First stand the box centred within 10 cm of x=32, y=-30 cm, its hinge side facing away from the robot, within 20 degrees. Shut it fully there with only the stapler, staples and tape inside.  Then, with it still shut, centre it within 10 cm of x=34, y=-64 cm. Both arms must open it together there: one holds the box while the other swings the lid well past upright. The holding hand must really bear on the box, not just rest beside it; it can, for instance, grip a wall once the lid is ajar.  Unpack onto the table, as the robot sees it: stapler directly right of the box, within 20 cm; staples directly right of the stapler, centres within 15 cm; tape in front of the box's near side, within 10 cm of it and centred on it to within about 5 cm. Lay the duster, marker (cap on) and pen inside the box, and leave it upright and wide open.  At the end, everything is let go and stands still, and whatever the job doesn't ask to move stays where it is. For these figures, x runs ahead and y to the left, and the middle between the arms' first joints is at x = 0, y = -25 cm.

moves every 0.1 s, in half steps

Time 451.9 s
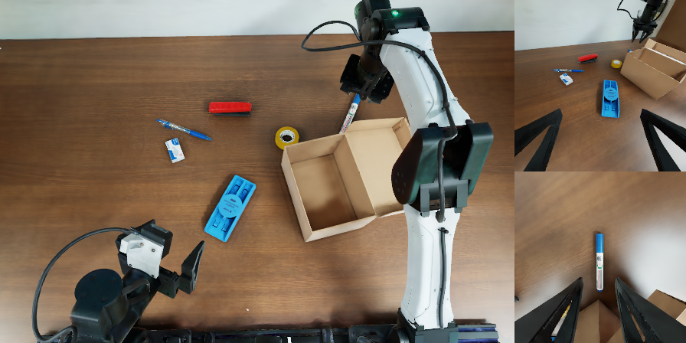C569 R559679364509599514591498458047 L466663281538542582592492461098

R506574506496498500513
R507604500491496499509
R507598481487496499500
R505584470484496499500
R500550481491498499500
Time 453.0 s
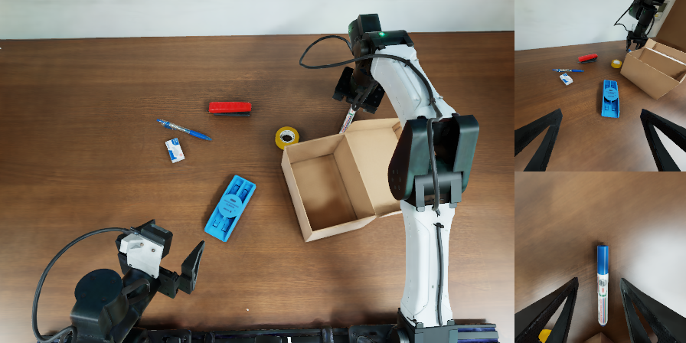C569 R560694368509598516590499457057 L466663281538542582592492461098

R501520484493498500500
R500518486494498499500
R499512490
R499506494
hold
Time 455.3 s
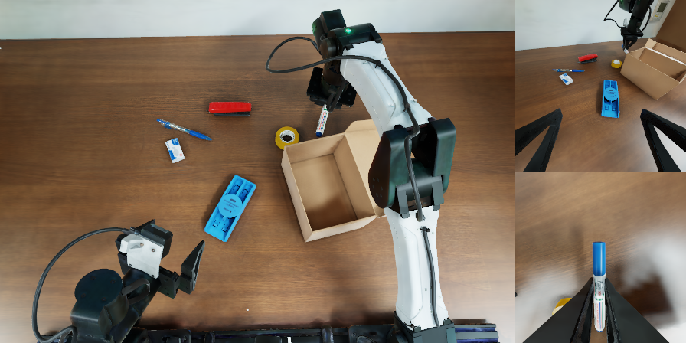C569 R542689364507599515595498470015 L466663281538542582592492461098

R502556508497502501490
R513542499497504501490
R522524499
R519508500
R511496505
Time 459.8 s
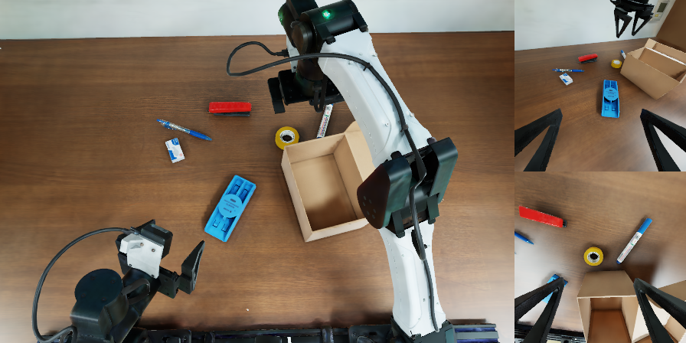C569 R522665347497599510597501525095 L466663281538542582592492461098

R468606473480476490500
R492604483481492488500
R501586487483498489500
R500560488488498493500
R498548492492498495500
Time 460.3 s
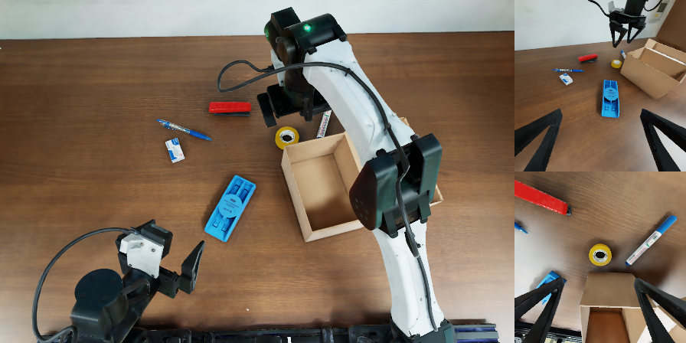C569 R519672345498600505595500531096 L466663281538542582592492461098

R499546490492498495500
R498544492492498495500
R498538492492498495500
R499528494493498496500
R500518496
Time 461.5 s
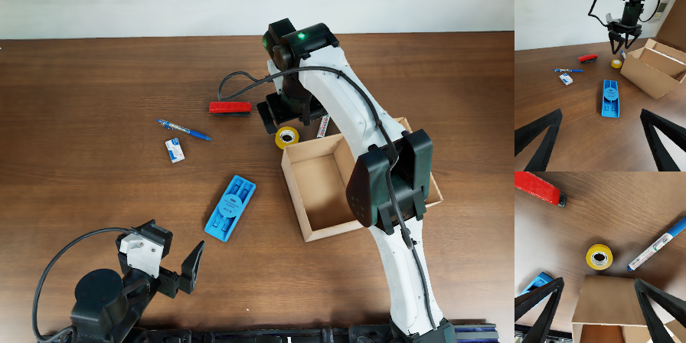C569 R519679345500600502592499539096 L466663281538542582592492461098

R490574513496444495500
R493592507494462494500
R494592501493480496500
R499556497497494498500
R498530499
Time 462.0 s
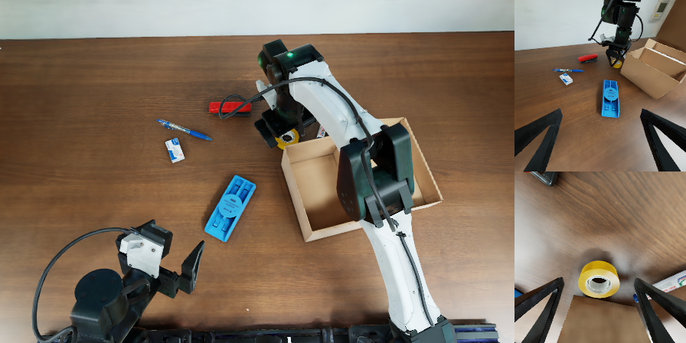C569 R518694346502600499584499555096 L466663281538542582592492461098

R498512499
R497506501
R498504499
hold
R498502499
R498504499
R498504499
hold
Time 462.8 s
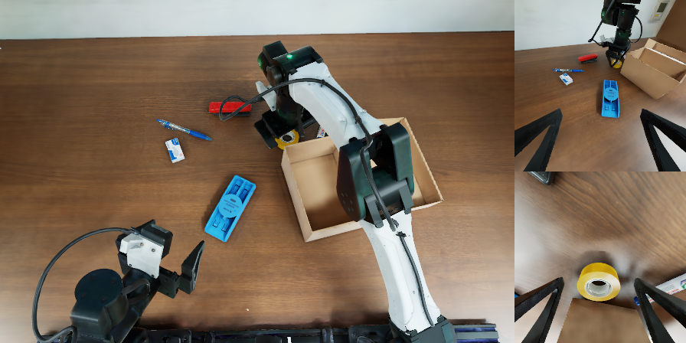C569 R518696346502600499584499555096 L466663281538542582592492461098

hold
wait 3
R500498500499500502460
R497498501499500502460
R497500501499500502464
R499500502500500500482
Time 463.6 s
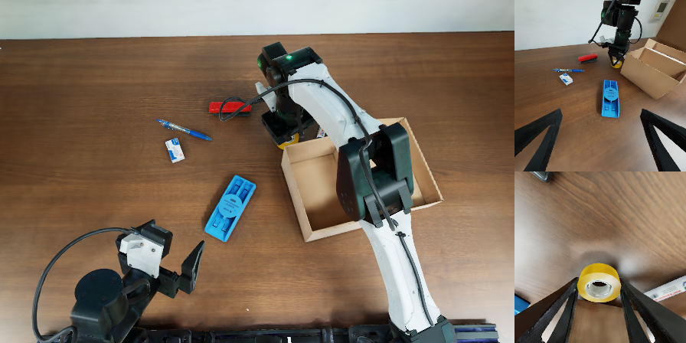C569 R518696346502600499584499555054 L466663281538542582592492461098

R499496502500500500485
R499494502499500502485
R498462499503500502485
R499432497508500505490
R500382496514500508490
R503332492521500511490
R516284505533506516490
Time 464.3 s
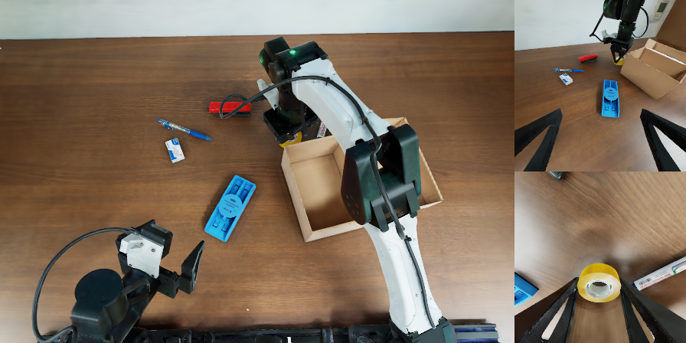C569 R519686344501600501584498555052 L466663281538542582592492461098

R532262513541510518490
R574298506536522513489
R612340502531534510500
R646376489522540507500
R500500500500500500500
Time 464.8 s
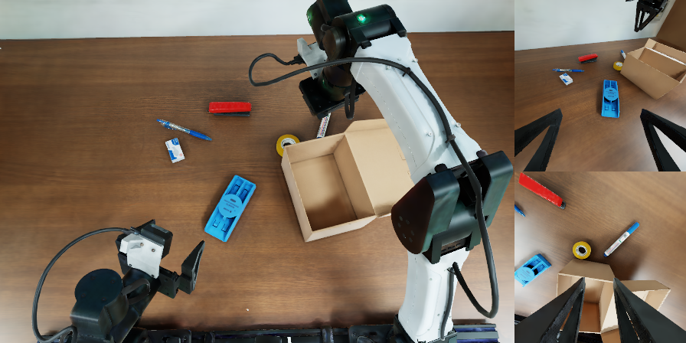C569 R535658344498599517590495543039 L466663281538542582592492461098

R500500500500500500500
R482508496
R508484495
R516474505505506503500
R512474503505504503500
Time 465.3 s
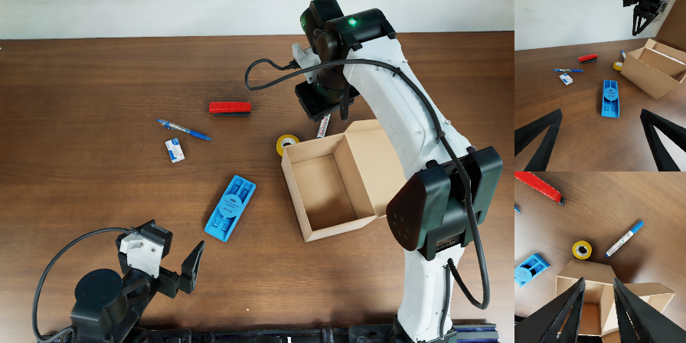C569 R532662343498599514589495546039 L466663281538542582592492461098

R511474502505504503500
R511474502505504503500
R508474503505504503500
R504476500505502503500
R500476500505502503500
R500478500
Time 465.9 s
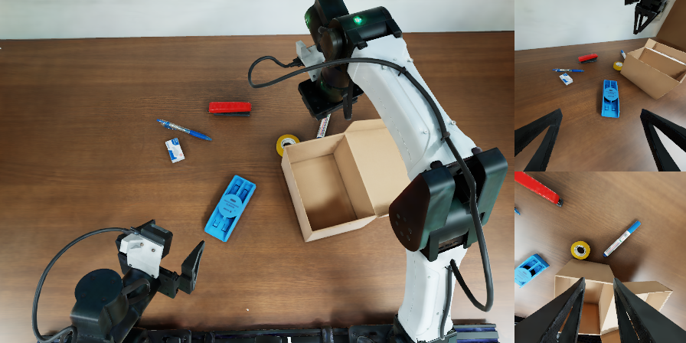C569 R533660343498599515589495545039 L466663281538542582592492461098

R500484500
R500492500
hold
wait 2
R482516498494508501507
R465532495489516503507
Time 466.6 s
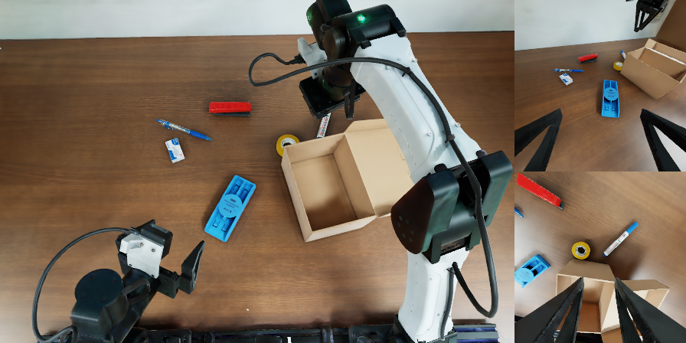C569 R533658343498599516590495543044 L466663281538542582592492461098

R443570490478524501524
R422614485469530497521
R420654481462524493522
R432666481461520490512
R458652492472512492506
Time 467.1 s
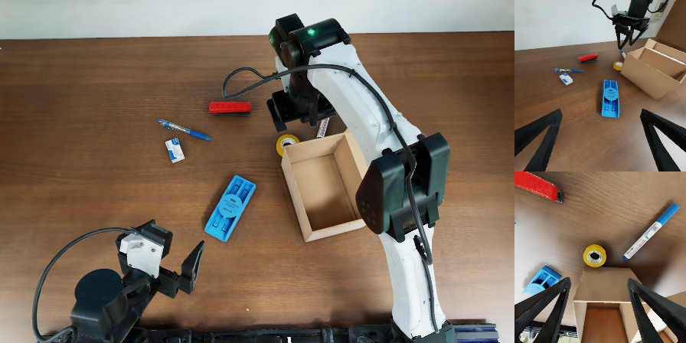C569 R522676341501600500595499531077 L466663281538542582592492461098

R475638503481506493500
R488608497485502493500
R494590487485500493500
R501568491490498496500
R505560496494498499500
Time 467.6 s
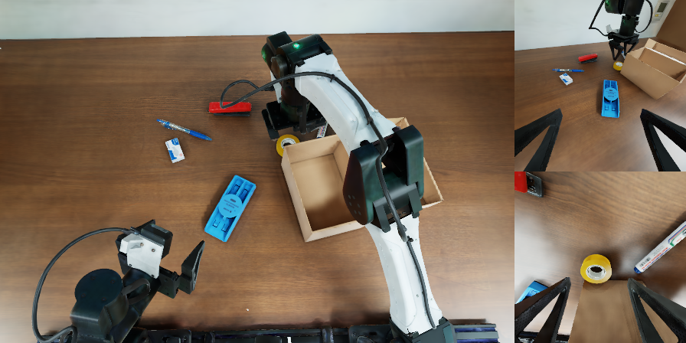C569 R520687343502600497596499528078 L466663281538542582592492461098

R507558488492498497500
R505550484490496496500
R505540484490498496500
R505536489492498497500
R505536489492498497500
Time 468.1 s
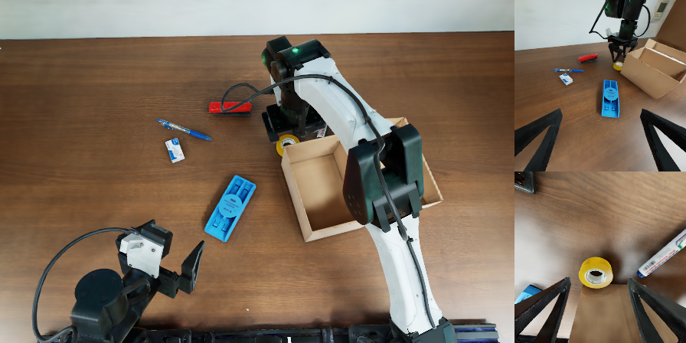C569 R520689342503600496596499528078 L466663281538542582592492461098

R505536489492498497500
R503532488492496497500
R504528490492496497500
R501524494495498497500
R501520494
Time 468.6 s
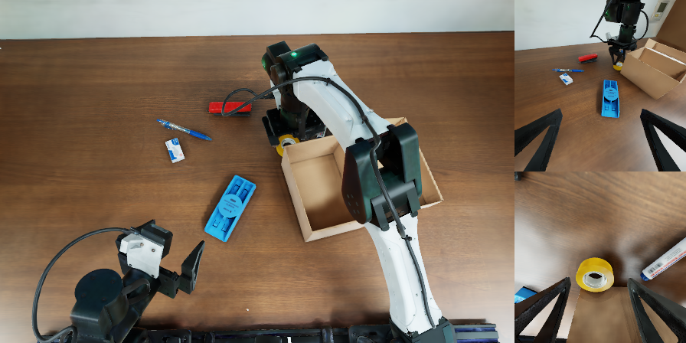C569 R521693341503600494596499529078 L466663281538542582592492461098

R502512497
R500504500
hold
hold
hold
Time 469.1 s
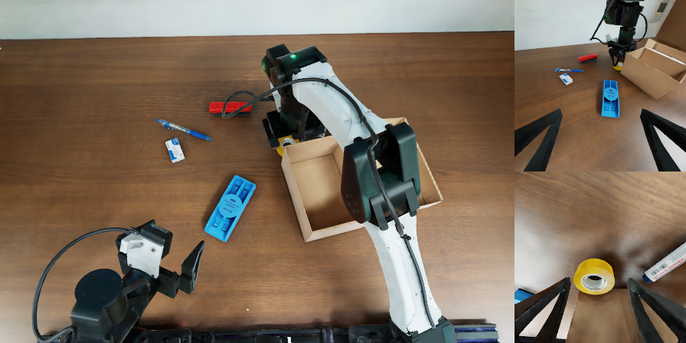C569 R521694341504600493596498529078 L466663281538542582592492461098

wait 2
R493498503500496500500
R488500504499492502500
R485504505499490502500
R485504505499490502500
R486496503500494500460
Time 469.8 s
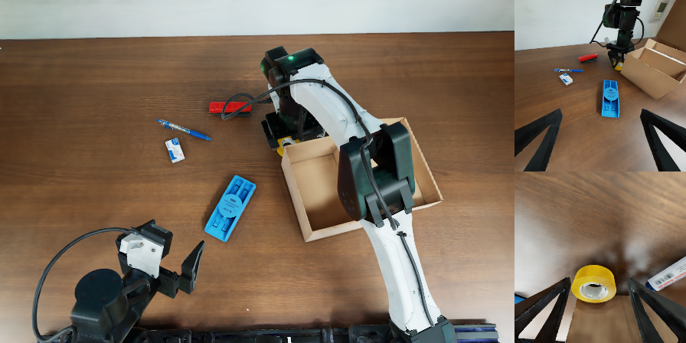C569 R520697341504600491595499532068 L466663281538542582592492461098

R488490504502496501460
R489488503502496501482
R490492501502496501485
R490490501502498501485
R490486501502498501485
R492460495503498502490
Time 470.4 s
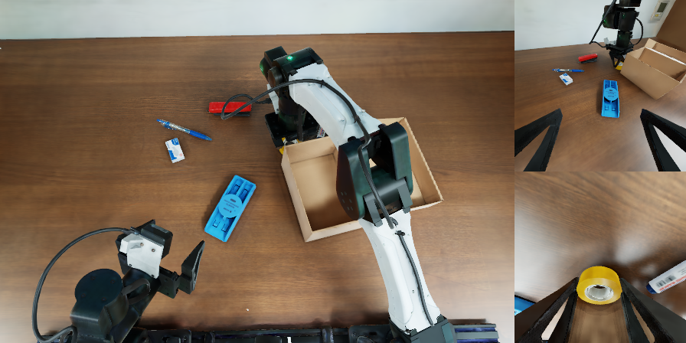C569 R520697341505599491594499533054 L466663281538542582592492461098

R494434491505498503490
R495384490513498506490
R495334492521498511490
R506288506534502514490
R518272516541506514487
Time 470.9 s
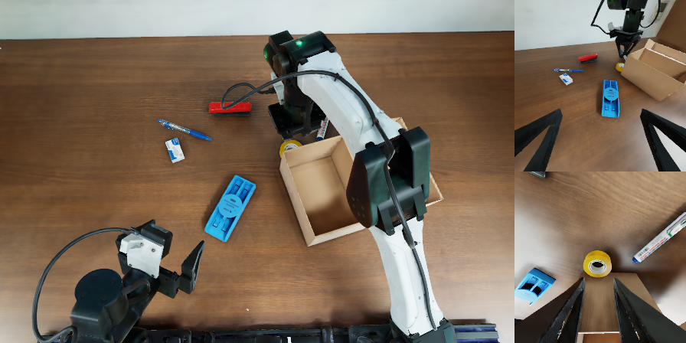C569 R521679339503600495594499533039 L466663281538542582592492461098

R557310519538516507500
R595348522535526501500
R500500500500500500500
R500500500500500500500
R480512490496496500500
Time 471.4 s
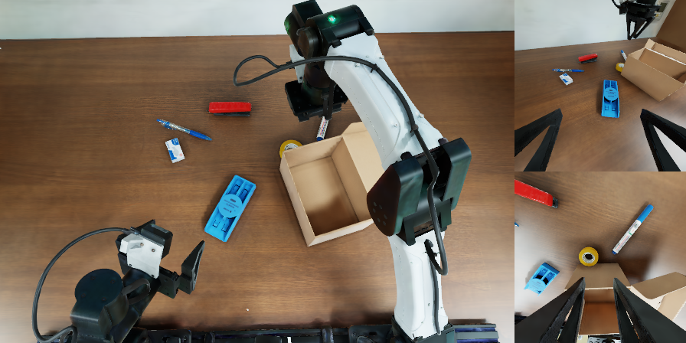C569 R527666342501600505596497528039 L466663281538542582592492461098

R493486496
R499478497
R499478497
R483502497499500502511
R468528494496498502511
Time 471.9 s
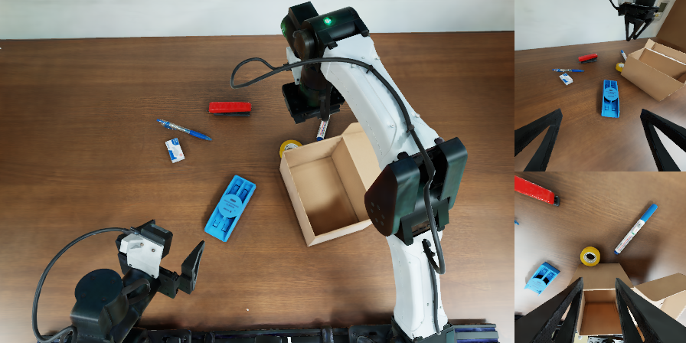C569 R526666342501600504596497529046 L466663281538542582592492461098

R452560501493496503532
R436588505489494503526
R452612482478496498518
R474616470473500495506
R491588469477502495500
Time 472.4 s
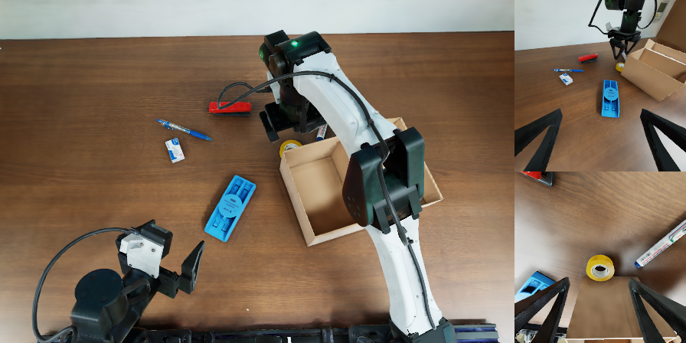C569 R520685340504600493594499534081 L466663281538542582592492461098

R500574469480504495500
R500554474486504496500
R498538477489504498500
R502524489496504500500
R506518499501506503500
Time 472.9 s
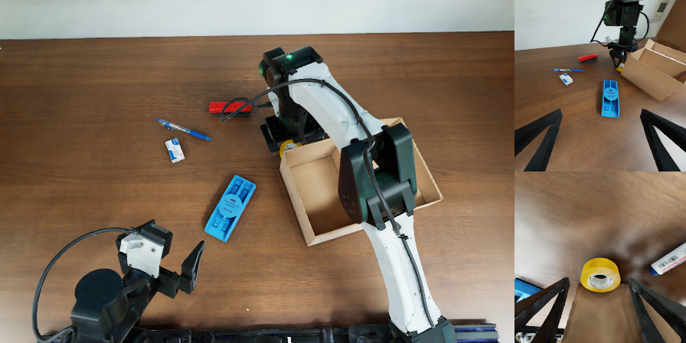C569 R521694337506599487594499533081 L466663281538542582592492461098

R506512499
R503502495
R500492500
R500490500
R502490501
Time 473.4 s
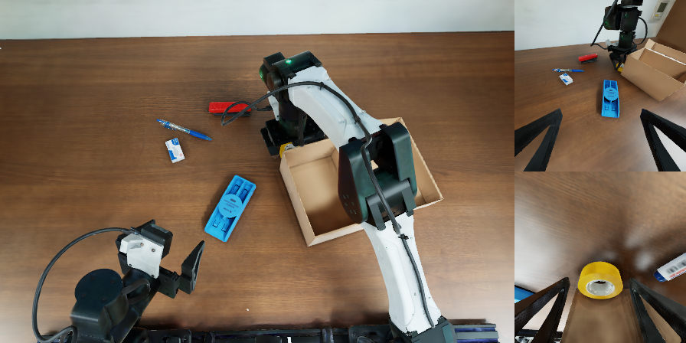C569 R521696336506599486594499533081 L466663281538542582592492461098

R500490500
R501488503
R500486504
R498486503
R498486503
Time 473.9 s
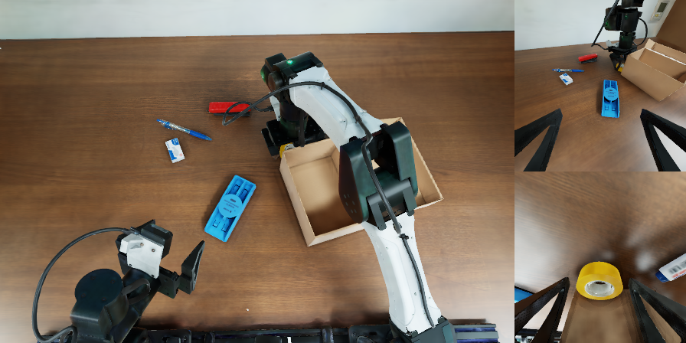C569 R521697336505599485595500531081 L466663281538542582592492461098

R498486503
R498488503
R499492502
R499496502
hold
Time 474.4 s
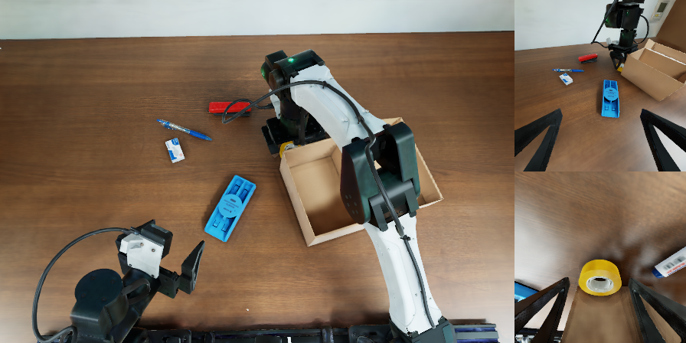C569 R521695336505599487595500531081 L466663281538542582592492461098

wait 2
R500508500499498497495
R500514500499498497495
R500518500498496496495
R500522500499496494500
R500522500499496494463
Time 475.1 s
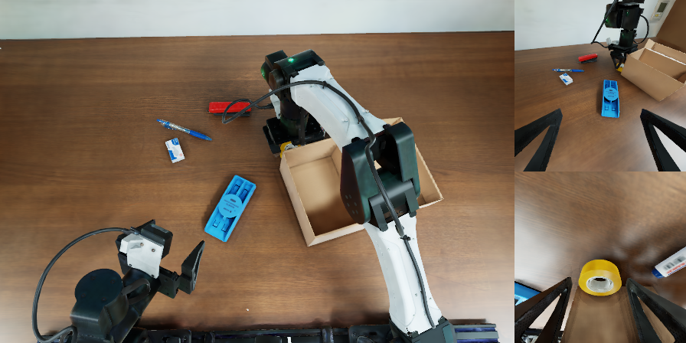C569 R521695336505599487595500531065 L466663281538542582592492461098

R500522500498496496464
R500522500498498496484
R500522500498498496486
R500522500498496496486
R500522500498496496486
R500520500
R502520501
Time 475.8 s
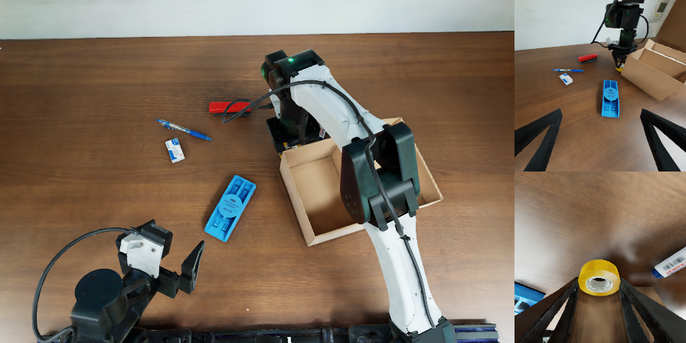C569 R521695337505599487595500531054 L466663281538542582592492461098

R503520499
R502520497
R502518497
R502520497
R502520497
R502520497
R503520495498498496514
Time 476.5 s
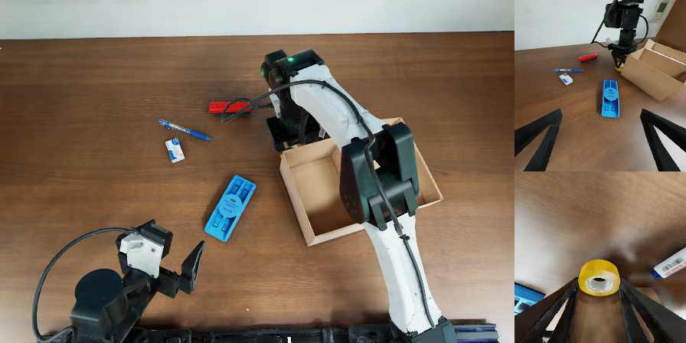C569 R521695337505599487595499531055 L466663281538542582592492461098

R503518495498498496513
R503518495495498497509
R503504492
R499496497
R498496499
hold
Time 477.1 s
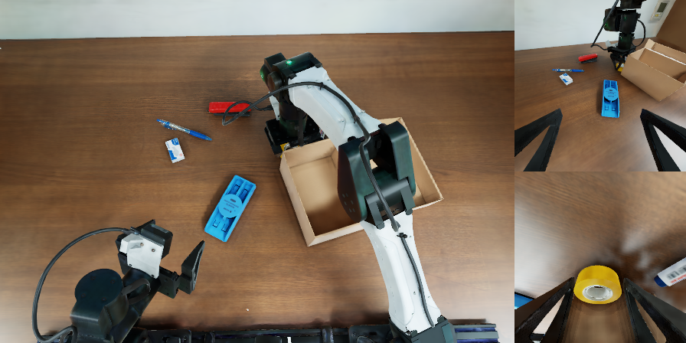C569 R521698337506599486595499532066 L466663281538542582592492461098

hold
hold
hold
hold
hold
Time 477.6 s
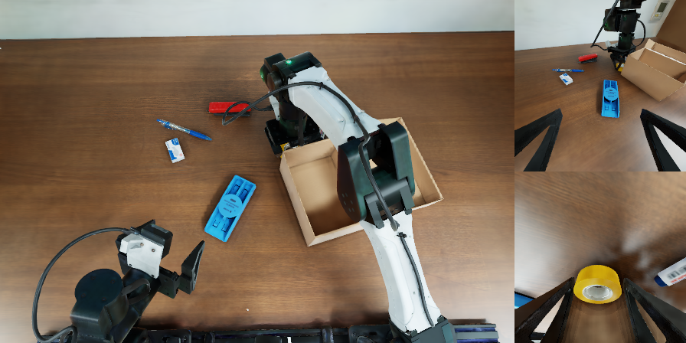C569 R521698337506599486595498532066 L466663281538542582592492461098

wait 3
R497496501502500501473
R500496500502500501473
R500498500502500501485
R500500500502500501485
R501498498500502500485
R502496497
R501484503502502501490
R497472508506502501490
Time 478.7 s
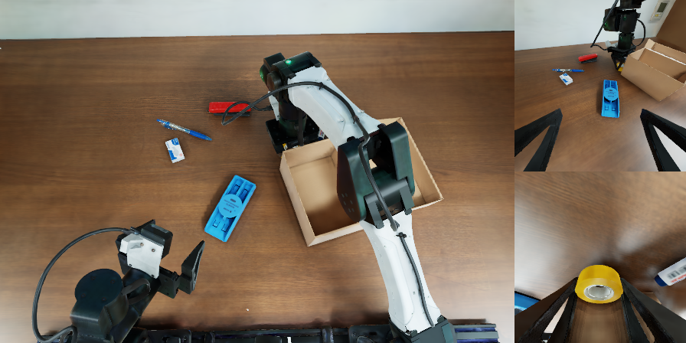C569 R521697337506599486595498532054 L466663281538542582592492461098

R496440518511502505490
R492408528517504506490
R488378542529504511490
R486360548538504512490
R490332543544504513490
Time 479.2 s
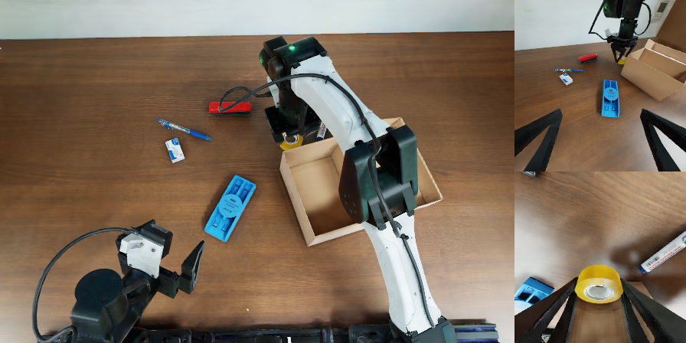C569 R519686341503600494595499532054 L466663281538542582592492461098

R492312540548504514490
R530320524549514512490
R566340511546524510490
R616394480535534505490
R652444465523542500490
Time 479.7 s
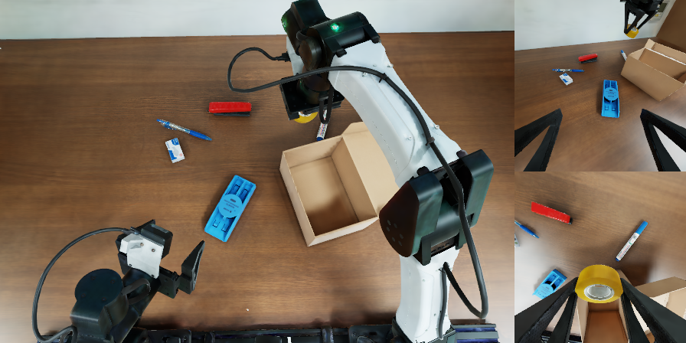C569 R527660343496598520597499525054 L466663281538542582592492461098

R670480450515546498490
R666490446513546499490
R658488443514542500490
R655484444519540500490
R636484448518534502490
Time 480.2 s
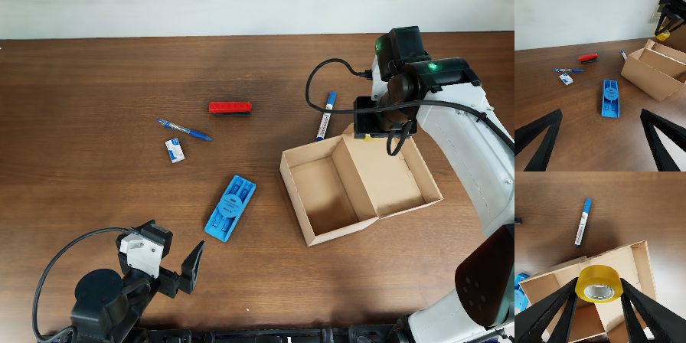C569 R559660332503596528600498497054 L466663281538542582592492461098

R618486451515530502490
R581494465509520501490
R553502476506516499490
R527500486506508499490
R516496489506506499490
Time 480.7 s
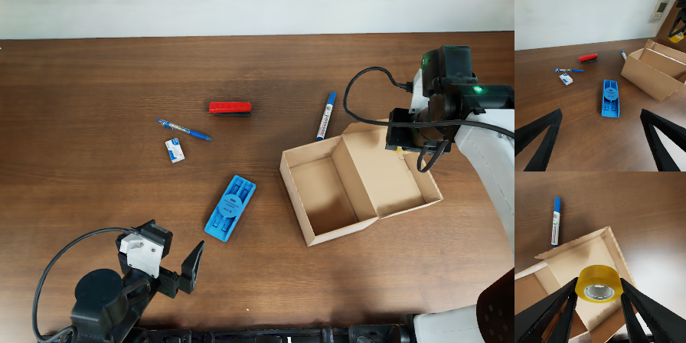C569 R572662328506595529599498485054 L466663281538542582592492461098

R514488492506504499490
R511486493507504500490
R512486496507504500490
R511486493507504500490
R509488496504504500490
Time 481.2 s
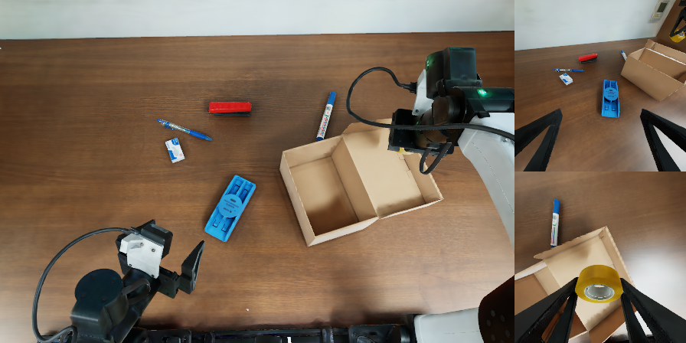C569 R573660327507595531599498484054 L466663281538542582592492461098

R505494496
hold
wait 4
L510492518499500509500
L520484536497498517500
L556488561486512534490
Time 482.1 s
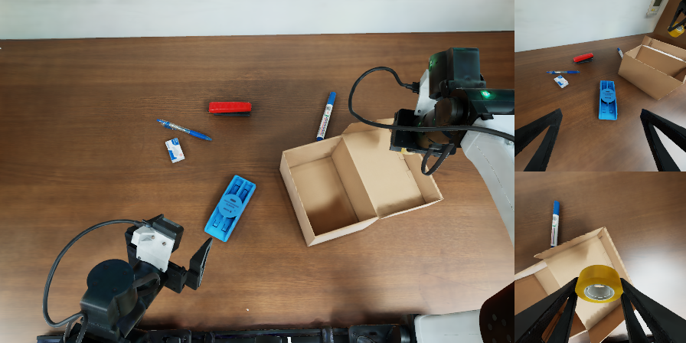C569 R574660327507595531599498483054 L471663284541547578590495456096

L583482582482522548490
L605484589474534552488
L615486588475542551493
L623474591478550543489
L627468591479554537492
